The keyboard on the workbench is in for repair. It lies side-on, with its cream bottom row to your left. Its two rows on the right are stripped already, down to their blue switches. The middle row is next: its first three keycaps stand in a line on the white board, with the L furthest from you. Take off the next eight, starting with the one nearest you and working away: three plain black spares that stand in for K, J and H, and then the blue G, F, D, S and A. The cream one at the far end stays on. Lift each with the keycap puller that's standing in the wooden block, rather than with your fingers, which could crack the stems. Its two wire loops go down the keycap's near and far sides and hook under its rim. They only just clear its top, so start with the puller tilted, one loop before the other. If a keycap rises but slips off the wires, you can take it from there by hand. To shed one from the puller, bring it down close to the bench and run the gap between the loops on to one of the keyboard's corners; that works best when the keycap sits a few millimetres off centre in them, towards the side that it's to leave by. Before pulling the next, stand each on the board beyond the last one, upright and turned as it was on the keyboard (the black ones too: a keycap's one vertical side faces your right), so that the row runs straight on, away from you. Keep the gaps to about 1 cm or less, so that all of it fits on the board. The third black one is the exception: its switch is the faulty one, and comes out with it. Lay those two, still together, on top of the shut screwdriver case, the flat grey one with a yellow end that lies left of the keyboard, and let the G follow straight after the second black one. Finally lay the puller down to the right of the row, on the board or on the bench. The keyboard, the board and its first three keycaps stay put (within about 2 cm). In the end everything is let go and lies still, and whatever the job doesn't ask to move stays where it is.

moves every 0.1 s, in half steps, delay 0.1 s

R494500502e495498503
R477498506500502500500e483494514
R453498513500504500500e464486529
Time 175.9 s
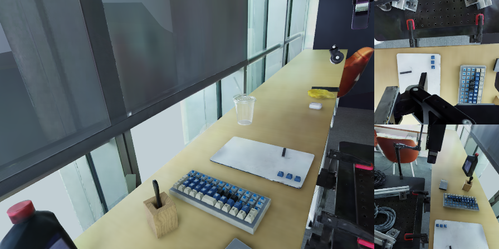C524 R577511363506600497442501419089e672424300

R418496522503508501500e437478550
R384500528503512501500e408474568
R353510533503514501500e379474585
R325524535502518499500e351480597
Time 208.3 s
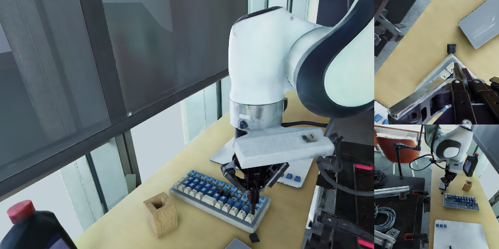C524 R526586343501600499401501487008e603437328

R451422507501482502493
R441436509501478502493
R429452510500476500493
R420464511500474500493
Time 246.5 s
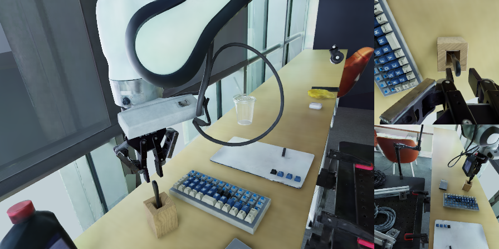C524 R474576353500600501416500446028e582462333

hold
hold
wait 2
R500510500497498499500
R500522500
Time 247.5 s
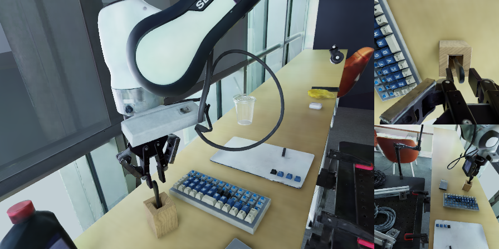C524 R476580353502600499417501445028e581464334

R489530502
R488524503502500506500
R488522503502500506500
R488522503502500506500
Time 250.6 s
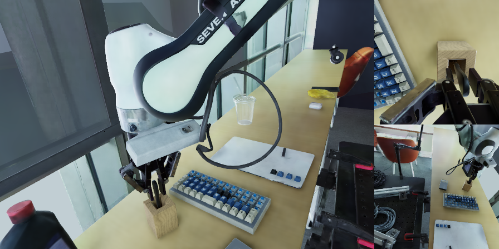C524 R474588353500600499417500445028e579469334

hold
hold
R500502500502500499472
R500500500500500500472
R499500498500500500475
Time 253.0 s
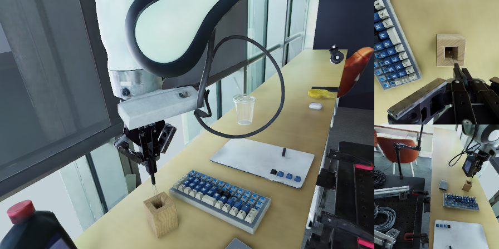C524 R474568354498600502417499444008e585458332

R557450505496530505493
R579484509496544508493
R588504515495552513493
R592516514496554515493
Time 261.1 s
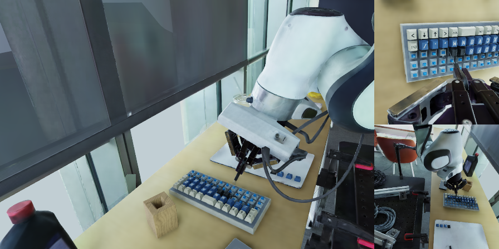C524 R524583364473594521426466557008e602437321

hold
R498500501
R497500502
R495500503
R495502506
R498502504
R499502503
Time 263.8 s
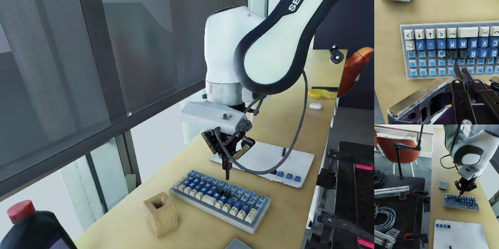C524 R517585369499600501422499563008e598442334

R504502499
R504500499
hold
hold
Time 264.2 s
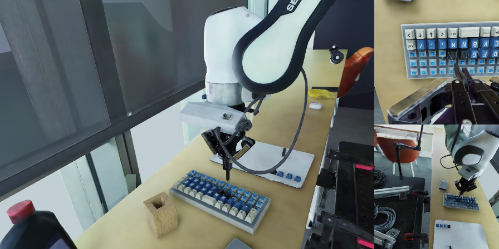C524 R517585369500600500422500562008e598443334

hold
hold
hold
R501496502500498500493
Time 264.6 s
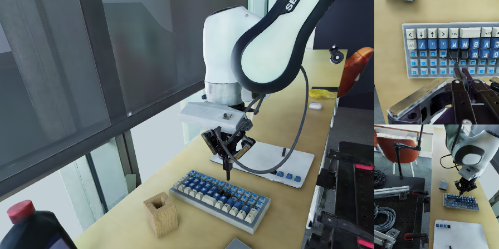C524 R518585369500600500421500561008e598443334

R499492503
R499492503
R501492502
R501494502
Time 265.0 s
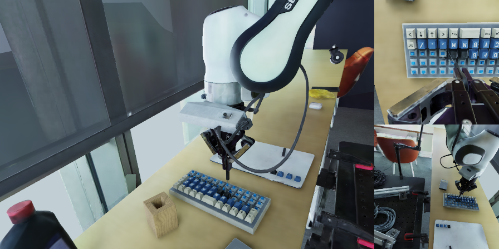C524 R517585369500600500420500561008e598443334

R503494501
R503494501
R503494501
R503494501
R503494501
R503494501
R502494499
R502496499
R502496499
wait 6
R502494499
R501492497
R501486497
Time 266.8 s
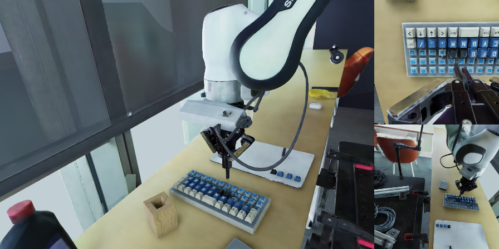C524 R517584369500600500421500561008e599442334

R501484497
R502480499
R503478498
R504474499
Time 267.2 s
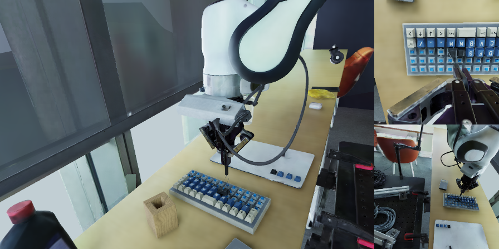C524 R517581369500600500420500561008e600441333

R506468498
R506478498
R506490498
R506502498
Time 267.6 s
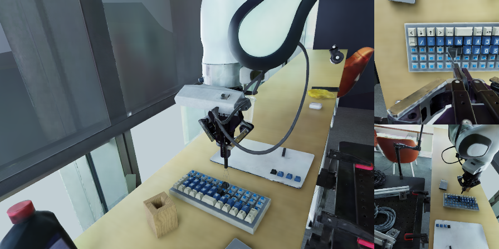C524 R516575369499600499421500561008e602439332

R506508498
R506510498
R504510499
R503508501
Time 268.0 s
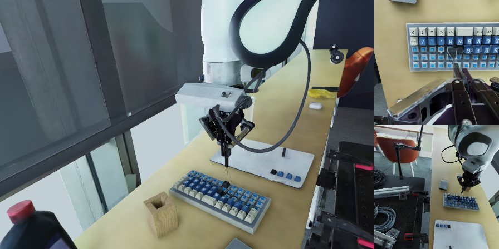C524 R517575369500600499421500561008e603438332

R500506500
R498506501
R497504502
R496504505
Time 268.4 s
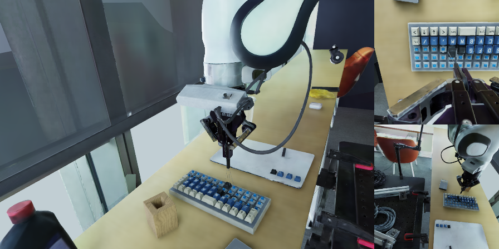C524 R518576369500600499420501561008e603438332

R496504505
R495504503
R495504503
R495504503
R495504503
R495502503
R497502502
R496500501
hold
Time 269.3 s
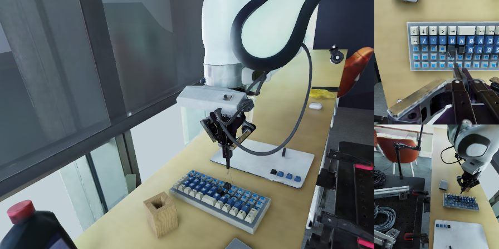C524 R518576369500600500420500560008e603438332

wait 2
R503498486500492500493
R509498470500482500493
R516498448500466500493
R523498431498456501493
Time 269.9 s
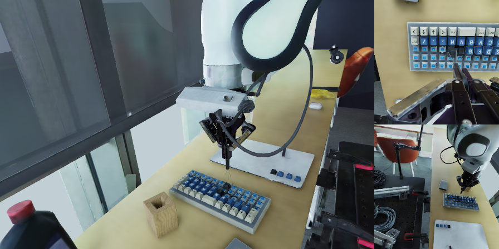C524 R517576368500600500418500557008e602438332

R534496421498448501493
R541490419498446501493
R546486418498444501493
R547482420498444501493
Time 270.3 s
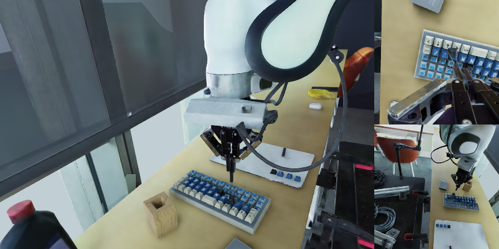C524 R518578357501600500407500537008e603437330

R548482421498444501493
R548484421498444501493
R549488423498444501493
R547492424498444501493
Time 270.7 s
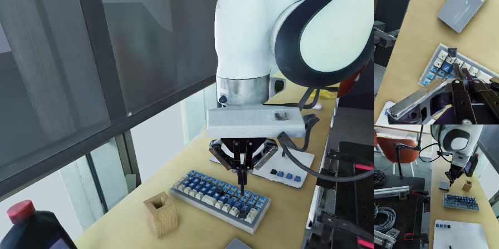C524 R522578346501600500401501511008e606435327

R540492449501460502493
R533508467501472502493
R528520484501482502493
R523528491498486501493
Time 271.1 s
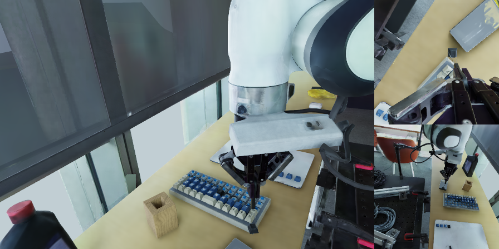C524 R525579338500600500400500493008e608433325

R517528493498488501493
R514528495498490501493
R511526498500494500493
R511524498
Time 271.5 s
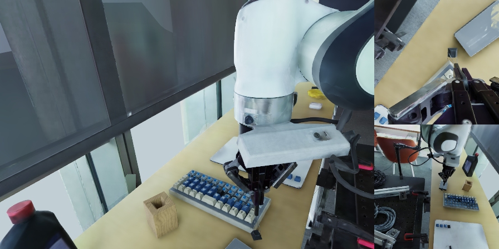C524 R527583337500600500401500489008e606434325

R509522499
R507520500
R507520500
R507516503
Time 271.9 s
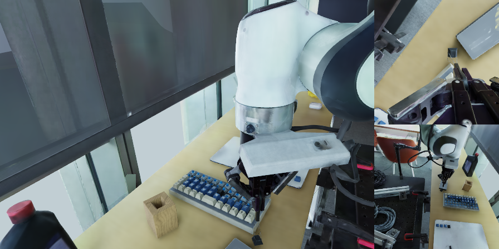C524 R527586337500600500401500488008e604436326

R507510503
R505504504
R504500502
R504500502
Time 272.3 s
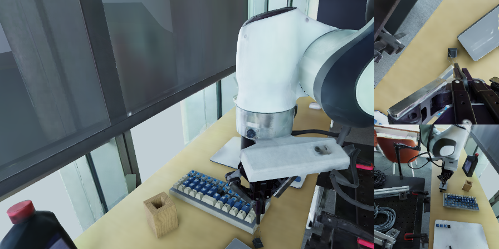C524 R527588337500600500401500488008e603436326

R504500502
R504500502
R504500502
hold
hold
hold
R503500498
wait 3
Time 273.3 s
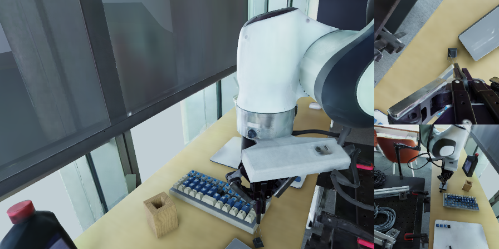C524 R528588337500600500401500487008e603436326

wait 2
R500498507
R499500513
R497502514
R499504516
R496504515
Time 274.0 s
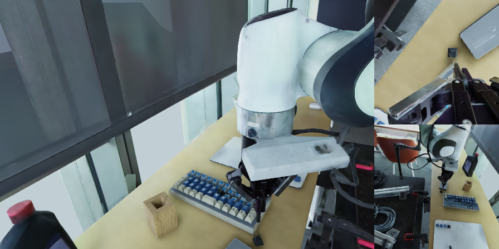C524 R528588338500600501401500487008e603436326

R496504512
R496504508
R495504506
R493504505
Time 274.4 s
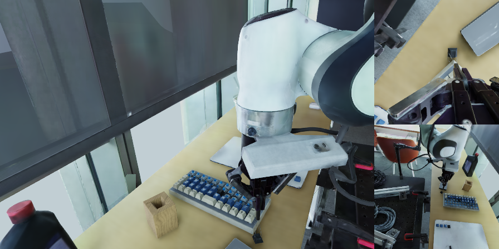C524 R528588340500600501401500487008e603437326

R493504505
R495504503
R494504502
R493504500
R493502497
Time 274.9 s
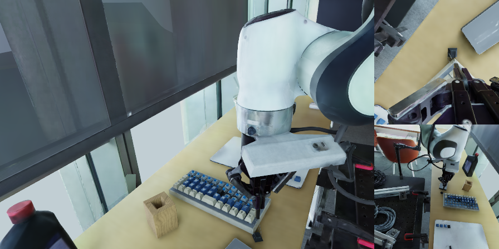C524 R528588341500600501401500487008e603437327

R495502496
R498500497
hold
hold
